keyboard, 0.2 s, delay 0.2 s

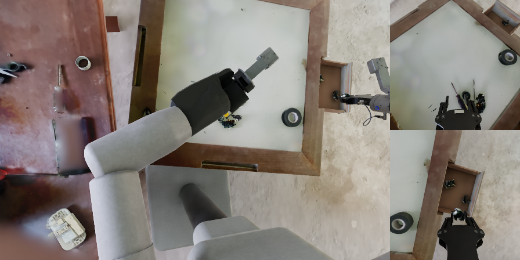R 740 777 170, 10 96 26, 98 -13 13, 31. L 254 771 180, 23 95 21, 68 0 -73, 50. Camera 849, 17 98 5, 99 -17 0

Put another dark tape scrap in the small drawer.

R> x5 L> d14 f3 s13 e1 x1
